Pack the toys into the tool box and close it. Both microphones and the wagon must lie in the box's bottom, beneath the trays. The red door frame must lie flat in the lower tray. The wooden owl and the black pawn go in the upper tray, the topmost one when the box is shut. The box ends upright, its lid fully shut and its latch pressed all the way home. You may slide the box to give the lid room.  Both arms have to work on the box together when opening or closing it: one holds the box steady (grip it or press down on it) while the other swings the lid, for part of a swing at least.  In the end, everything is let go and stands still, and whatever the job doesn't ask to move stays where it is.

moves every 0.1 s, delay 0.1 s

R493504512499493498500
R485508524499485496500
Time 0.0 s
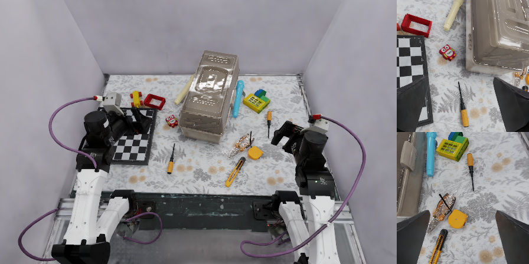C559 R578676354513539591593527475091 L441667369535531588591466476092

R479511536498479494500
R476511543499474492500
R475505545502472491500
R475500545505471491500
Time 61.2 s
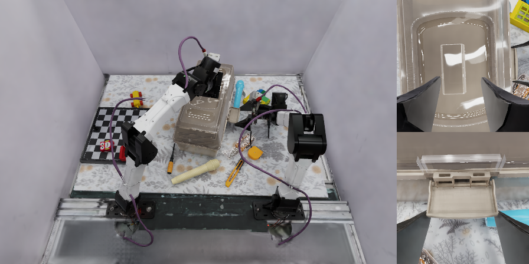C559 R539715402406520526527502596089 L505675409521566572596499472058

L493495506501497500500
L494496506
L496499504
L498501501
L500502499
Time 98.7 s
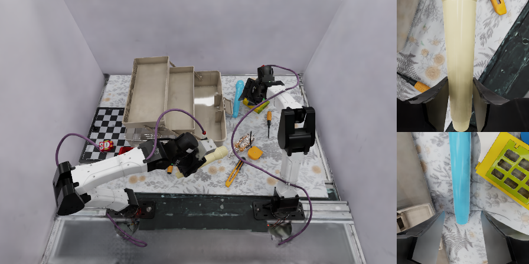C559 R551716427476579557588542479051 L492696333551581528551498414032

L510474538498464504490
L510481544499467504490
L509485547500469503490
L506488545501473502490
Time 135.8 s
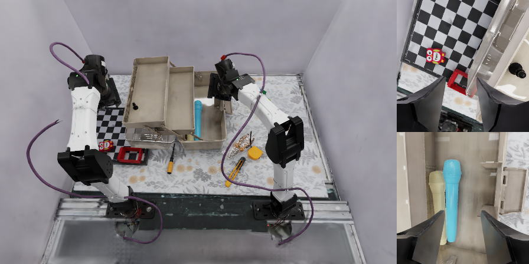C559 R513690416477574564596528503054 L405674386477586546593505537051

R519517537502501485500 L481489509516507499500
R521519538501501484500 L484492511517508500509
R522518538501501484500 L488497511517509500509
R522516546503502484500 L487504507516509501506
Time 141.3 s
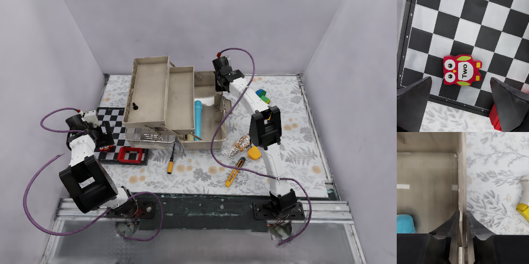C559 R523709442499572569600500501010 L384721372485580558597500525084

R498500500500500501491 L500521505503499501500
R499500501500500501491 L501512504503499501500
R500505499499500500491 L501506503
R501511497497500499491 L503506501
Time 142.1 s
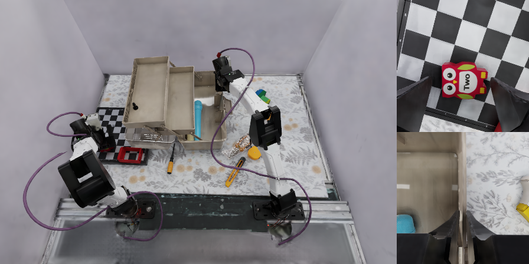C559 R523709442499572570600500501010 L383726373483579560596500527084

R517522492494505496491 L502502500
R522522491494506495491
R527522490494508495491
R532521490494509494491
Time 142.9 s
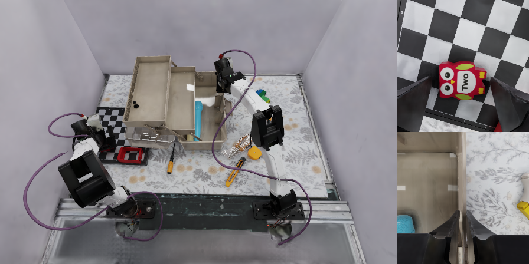C559 R525710441499572570600502498010 L383727373483578560596500527084

R544518489493513492491
R546518489493514492491
R548517489493515491491
R549517489493515491491
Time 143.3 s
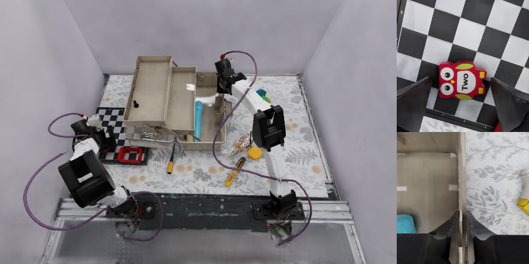C559 R525710440500572570600504496010 L383727373483578560596500527084

R551517489493516491491
R550517489493516490491
R549517491493515490491
R548517492494514489491
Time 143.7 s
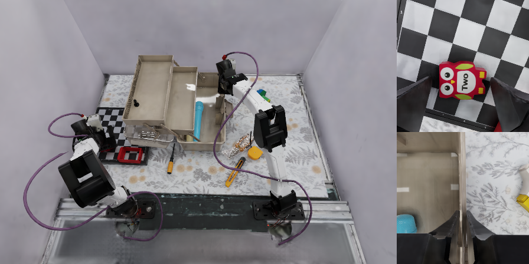C559 R526710439500572569600506494010 L383727373483578560596500527084

R548517492494513489491
R548517492494513489491
R547517493493513489492
R545516494494512489492
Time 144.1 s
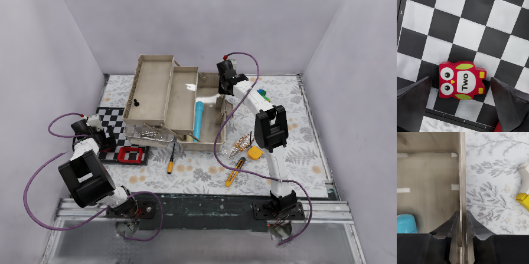C559 R528710438501572569599507492010 L383727373483578560596500527084

R541515495494511489492
R539515496495510488492
R538515496495510488492
R537515496495510488492
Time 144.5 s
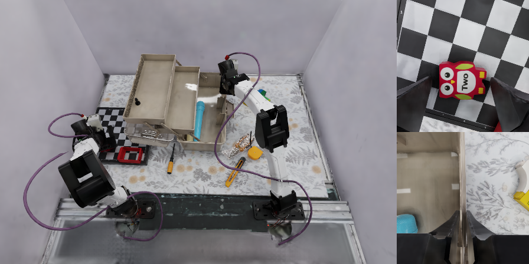C559 R528710438501572569599507491010 L383727373483578560596500527084

R537515496495510488492
R541514495495511488492 L500500500500500500460
R545514495495512488492 L500500500500500500460
R548513494495513488492 L500500500500500500460
R552513494495514488492 L500500500500500500460
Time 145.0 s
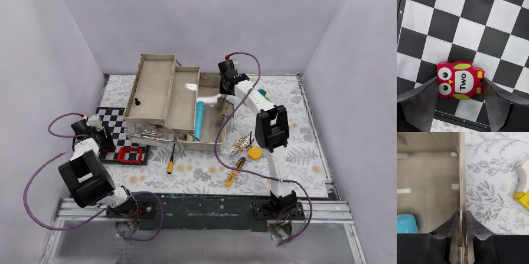C559 R529710438502572569599507490010 L384727373484578560596500527060

R553512494495514488492 L500500500500500500460
R553512494495514488492 L500500500500500500460
R549512494495512488492 L500491500
R544512494495511487492 L500481500
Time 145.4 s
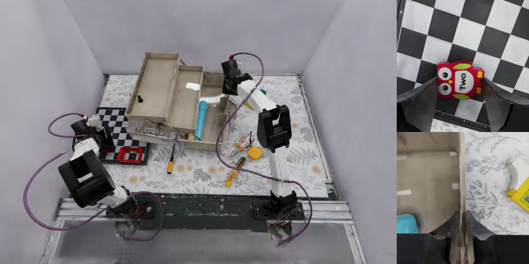C559 R534710438504573568599508485010 L384727373484579560596500527060

R540512494496510487492 L500468499
R537512494496509487492 L499455500
R536512495496509487492 L499442505503501502490
R536512494495509487492 L500437507504502503490
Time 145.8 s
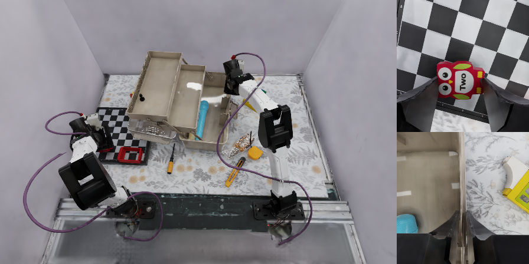C559 R534710438505573568598508485010 L384717372485580558596499526060

R536512494495509487492 L502448505502502502490
R536512495496509487492 L508452504501503501490
R536512495496509487492 L513453505500504500490
R536511495496509487492 L516448507501505501490
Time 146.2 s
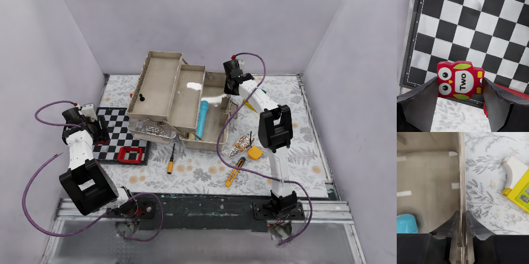C559 R534710438505573568598508485010 L386707374486580558597499523060

R536512495496509487492 L512453506503504501490
R536512495495509487492 L512453505503503501490
R536512495496509487492 L513453503502503500490
R536512495495509487492 L517446506502504501490
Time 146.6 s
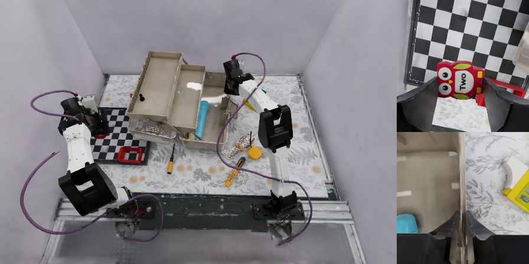C559 R534710438505573568598508485010 L390696375489580559598500518060

R536512495496509487492 L513453507503503501490
R536512495496509487492 L514458506502503500490
R536512495496509487492 L515462504500503499490
R536512495496509487492 L518456507500504499490
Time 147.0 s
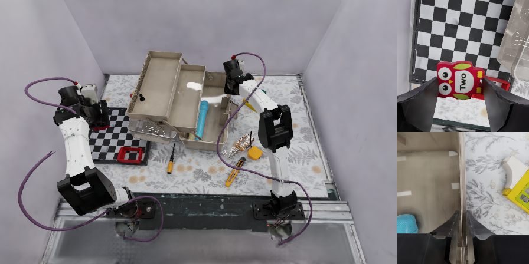C559 R534710438505573568598508485010 L395684378492579561599501512060

R536512495495509487492 L515461507501503500490
R536512494495509487492 L517463506501502499490
R536512495495509487492 L520465505500502499490
R535512495496509487492 L524461508500503499490
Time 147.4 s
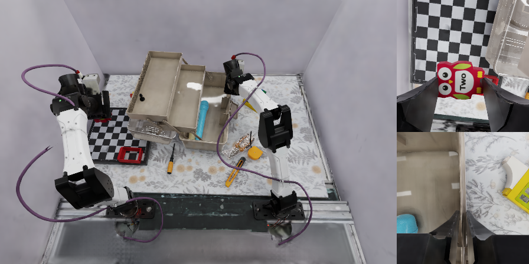C559 R534710438505573568598508485010 L401673380495579561600501507060

R535511495496509487492 L530460512502504499490
R536511495496509487492 L533465512501504499490
R536512495496509487492 L534470512500503499490
R536512495496509487492 L536477514500503499490
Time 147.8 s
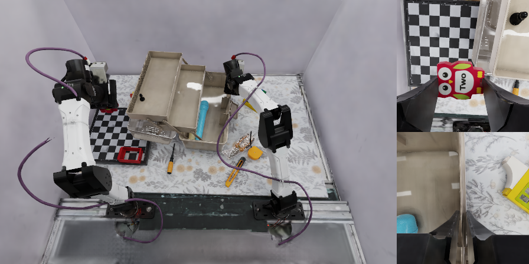C559 R534710438505573568598508485010 L412663385501579562600500499060

R536512495496509487492 L536481515501502499490
R536512495496509487492 L538485515501502499490
R536512495495509487492 L527487512
R536512494495509487492 L526489514503500500490
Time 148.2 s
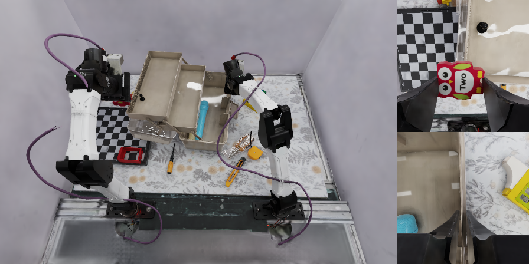C559 R534710438505573568598508485010 L425661390506580560600500491060

R536512494495509487492 L528492516503500500490
R536512495496509487492 L535492520504501500490
R536511495496509487492 L528491517504501499490
R536512495496509487492 L527495517504501499490
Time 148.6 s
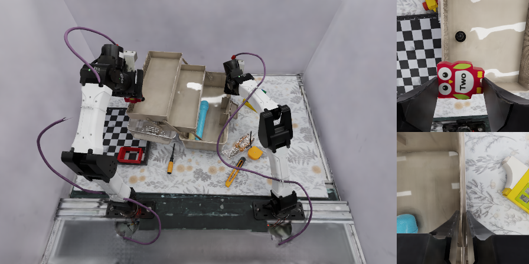C559 R534710438505573568598508485010 L436662393508581558599500486060

R536512495496509487492 L526497519505500499490
R536512495496509487492 L532499523506501499490
R536512495496509487492 L527497521506501498490
R536512494495509487492 L519505519507500498490
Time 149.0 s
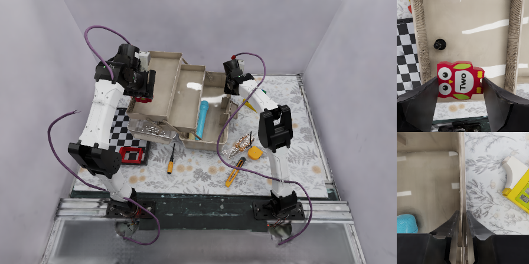C559 R534710438505573568598508485010 L446667396510583555598500481060

R536512494495509487492 L508510516508498498490
R536512494495509487492 L503510514508497498490
R535511495496509487492 L501508511508497498490
R536512495496509487492 L501497511511498497490
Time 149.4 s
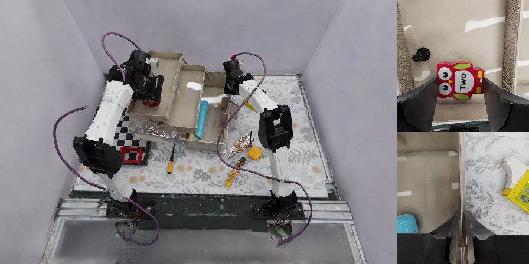C559 R534710438505573568598508485010 L447676398509585553598501482060

R536512495496509487492 L501495510512498497490
R536512495496509487492 L500493508511498497490
R536512495496509487492 L500491509510498497490
R536512495495509487492 L501490509510498497490
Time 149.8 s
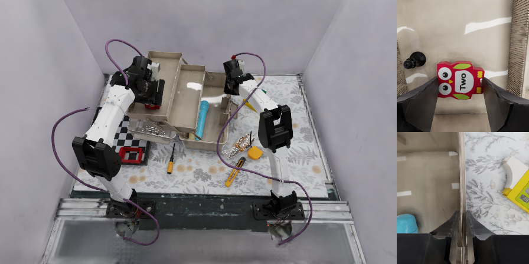C559 R534710438505573568598508485010 L447681398509583555598500482060

R536512494495509487492 L500490508509498497490
R536512495495509487492 L500493506508498498490
R536512495496509487492 L500496505506498498490
R535512495496509487492 L500497505506498498490
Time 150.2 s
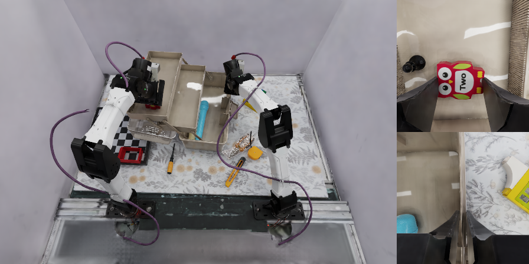C559 R534710438505573568598508485010 L447681399510581558598500483060

R535511495496509487492 L500497504504499498490
R536512495496509487492 L500497503503499499490
R536512495496509487492 L500497503
R536512495496509487492 L499497503502499499490
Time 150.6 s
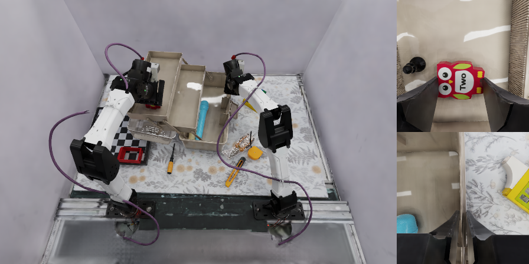C559 R534710438505573568598508485010 L448681400510580560599500483060

R536512495495509487492 L499497503
R536512494495509487492 L499497503
R536512495496509487492 L500497503
R535512495496509487492 L500497502
R535512495496509487492 L500497501
R536512495496509487492 L500497501
R536512495496509487492 L500497500
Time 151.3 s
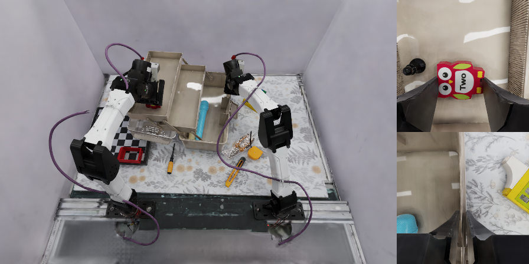C559 R534710438505573568598508485010 L448681400510579560599500483060

R536512495495509487492 L500497500
R536512494495509487492 L500497500
R536512494495509487492 L500497500
R535512495496509487492 L500497500
R535512495496509487492 L500497500
R535512495496509487492 L500497500
R536512495496509487492 L500497500
R536512495496509487492 L500497500
R536512495496509487492 L500497500
R536512495495509487492 L500497500
R536512494495509487492 L500497500
R536512495495509487492 L500497500
R535511495496509487492 L500498500
R535512495496509487492 L500498500
R535512495496509487492
R535512495496509487492
R536512495496509487492
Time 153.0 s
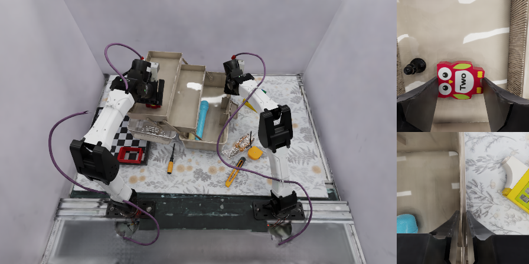C559 R535710438505573568598508485010 L448680400511579561599500483060

R536512495496509487492
R529509496497507490492
R522506497497505492492
R516504497498504494492 L500499500501500500514
R509501498499502496492 L500500500501500500513
R503498499500501499492 L500500500501500500513
R497495500501499501492
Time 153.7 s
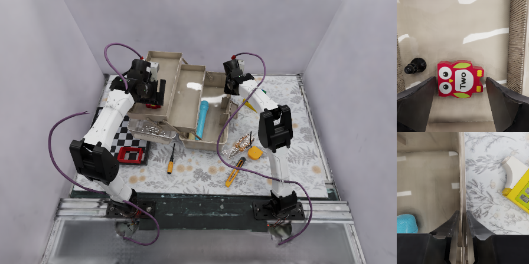C559 R535710438505573568598508485010 L448679400511578562599500483072

R497495500500499501540 L500489500
R498496500500499501540 L500477500
R497495500501499501540 L500463499
R491493502502498501508 L499458499
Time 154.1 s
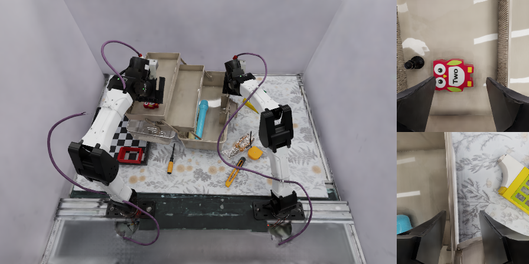C559 R538711437507575566598507482050 L448670401512575566599499483072

R485493501503497501500 L498475496493500502500
R484478498503497501500 L491495482489506504500
R484463496503497501500 L485509469487513505500
R488462497503498501500 L486515470487513505500
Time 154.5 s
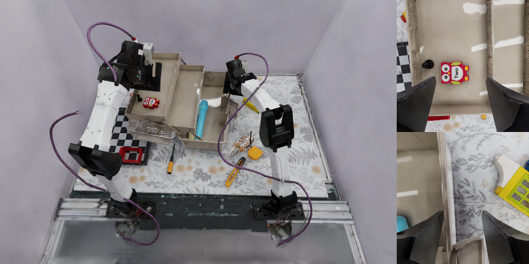C559 R538711436507576565598506482054 L447660400513574566598500481072

R489453497504498503500 L483511464490518504493
R492454494502498504500 L484508458492522504493
R493461492501498503500 L489510463492520503494
R495465490500495510494 L488509461493523503495
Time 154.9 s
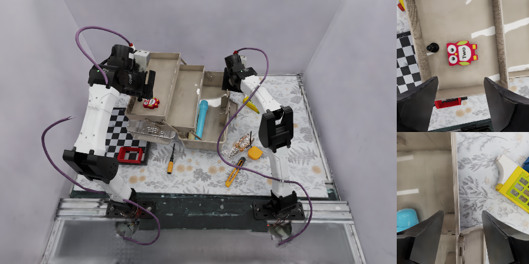C559 R536701436506575566598507484054 L440661390518578560595502468066

R497476487496493515494 L489511460492526503495
R497482487496493514500 L491516467491522502500
R499483486495492518494 L490519466491524502495
R497486483494490522494 L492523465491527502500
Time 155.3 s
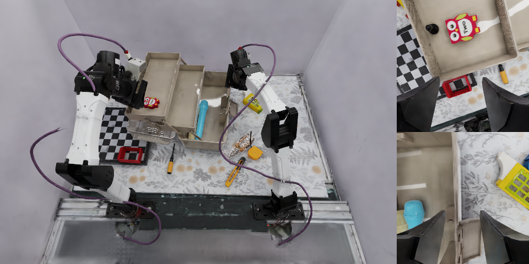C559 R539698434498578563598515485047 L436661382526580554588504453060

R495487479492488526490 L489532462490531502493
R496486479492487528493 L488535462491532502500
R495484480492487529489 L490539465491534501493
R492484478492486530493 L492541467492535501495
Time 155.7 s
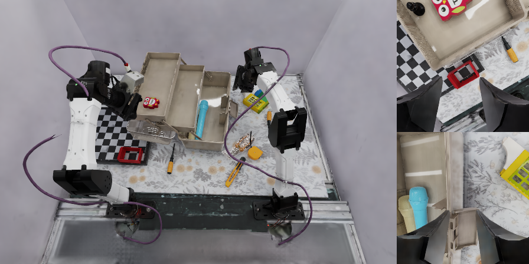C559 R543699429477580555593534489035 L429669373533585542575504434052

R490484477492485530490 L493544470492535500492
R489483475492484530494 L494545471492534499495
R487482480495487524495 L498533478494527498500
R488482480496486524493 L499532479494526498495
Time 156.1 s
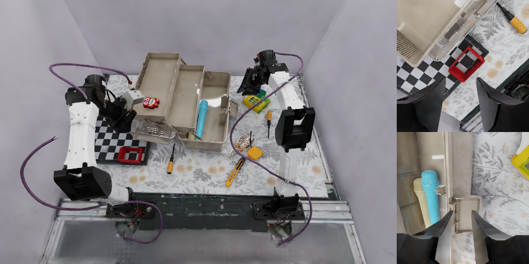C559 R545698425455577546583555490025 L424681367539588527555502416045

R489485479495485524494 L498534479495527497500
R490487481496487521500 L500531480494522497500
R494489481495487522493 L497535479493523497500
R494493480494486523494 L497536479493525497500
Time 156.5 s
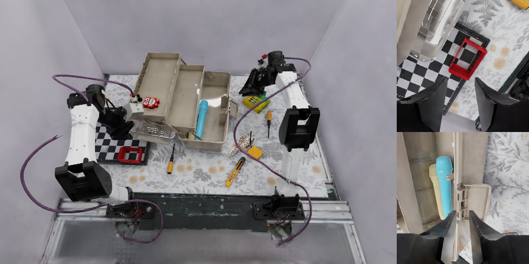C559 R545695422441570540574567492017 L422689364540590518537502407041

R492496482495487520495 L498532480493521496500
R493499482493487521500 L497534480492521496492
R493499483494487521500 L497533481492520497492
R494497483494487522500 L497535480491520497494
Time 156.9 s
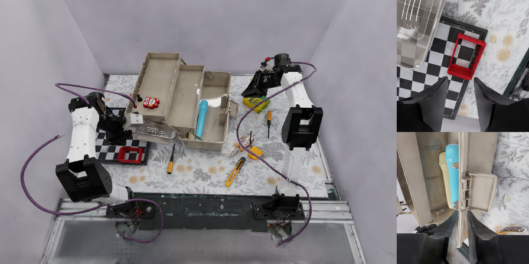C559 R546696417427562529562578492013 L419698360542590508518500402033

R494494488496489518500 L498528483491515497500
R494490490498491517488 L497524485492514498500
R493486491500491516488 L498521485493512498500
R493486491500492515494 L498523483492511498500
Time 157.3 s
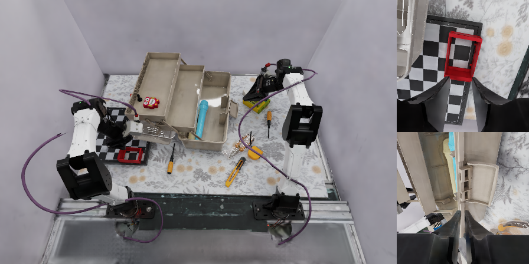C559 R547697414420555523555583491000 L417703358542591502506500400033

R494488493500493514500 L499521483491510497500
R495490494500494514500 L499519485491509497500
R495490495500494513500 L500518485491508497500
R495489496501494513500 L500518484491508497500
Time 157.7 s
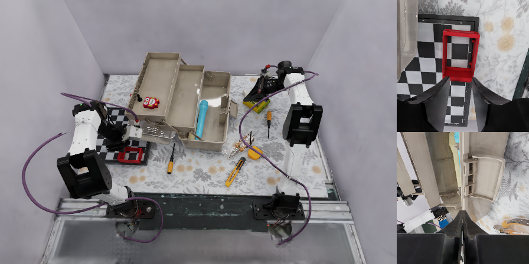C559 R547697413417552520551586490000 L416706357541591499500499400033

R496489496501494513500 L501518483490507497500
R495489496501495512500 L501516483490506497500
R495489497501496511500 L502513484490505496500
R494489498502496510500 L503510485491503496500
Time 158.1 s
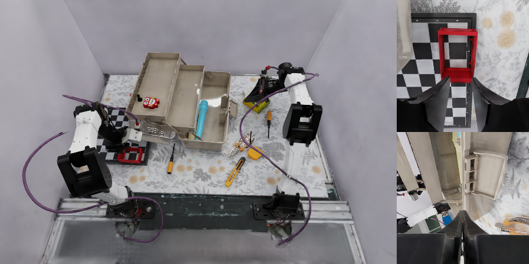C559 R547697412414548517547587490000 L415709357539592497495499400033

R494489499502496509500 L504509485491502496500
R494490500502497508500 L505508485491502496500
R495490500502497508500 L505509485491502496500
R495492499501498507500 L505507486491501496500
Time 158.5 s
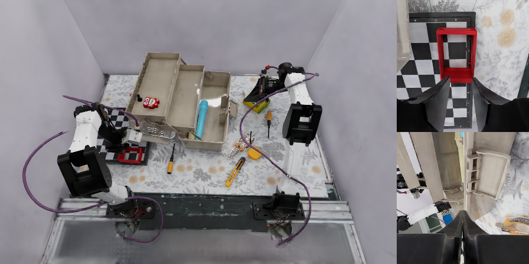C559 R547696412413546517546589492000 L415710356540592495494497400033

R496493499501498506500 L504504487493501497500
R497494500501499504500 L503500491495500498500
R498496500 L503499494
R499498500 L502499497
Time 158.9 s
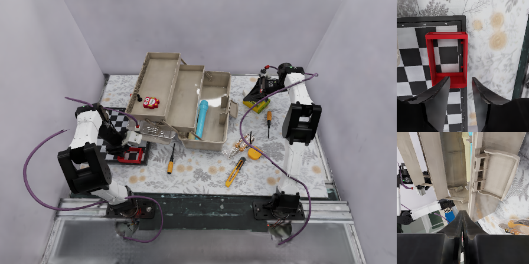C559 R546694412410542516541591493000 L416711353542590489493491401033

hold
hold
hold
hold
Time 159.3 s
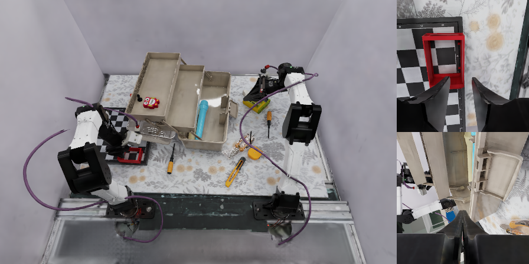C559 R546694412410541516541591493000 L416711353542590488493490401032

L504507499501500500494
L507515496501500500494
L509523496
L508523502504499500500
L506517508506499501500
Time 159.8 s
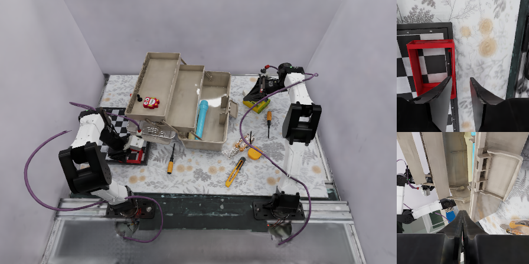C559 R546694412410541516541591493000 L418717348543589483492485401027

L504514512507499501500
L503512512507499501500
L503511511507499501500
L502508510506499500500
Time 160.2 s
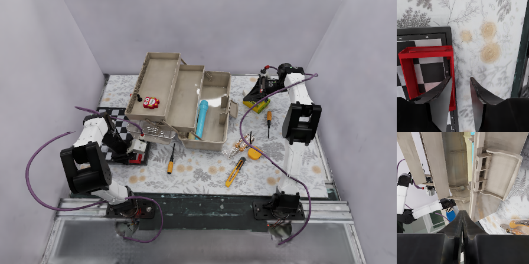C559 R546694412410541515540591493000 L419722348542589484492486401027

L502507510506499500500
L501507510506499500500
L502508509505499500500
L501509509505499500500
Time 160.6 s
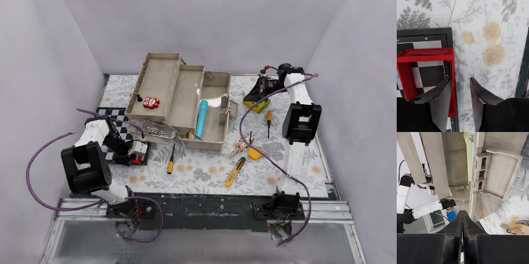C559 R546694412410541515540591493000 L419725348542589485492487401027

L501506510505499500500
L501504509504499500500
L501502509504499500500
L502501508503499499500
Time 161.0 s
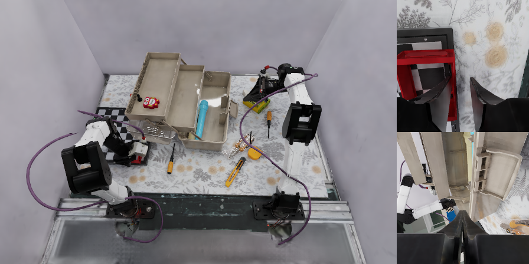C559 R546694412410541515540591493000 L419726349542590486492488401027

L502501507503499499500
L502501507503499499500
L502501506
L502500505
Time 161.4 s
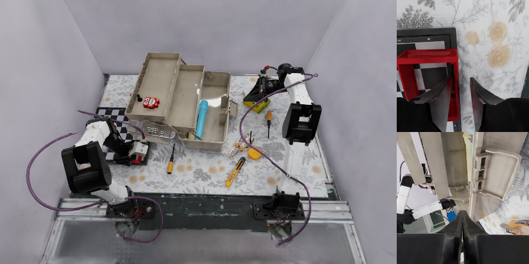C559 R546695412410542515541591492000 L419726350542590488493490401027

L501500502
hold
hold
hold
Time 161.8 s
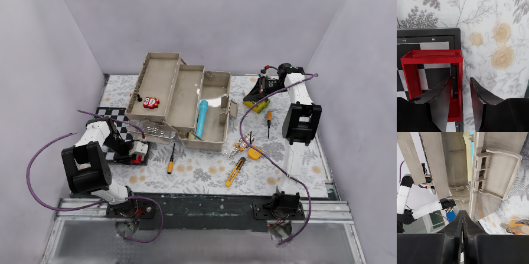C559 R546694412410542516541591493000 L419726350543590489493491401027

hold
hold
L500500500500500500473
L500500500500500500473
L500500500500500500484
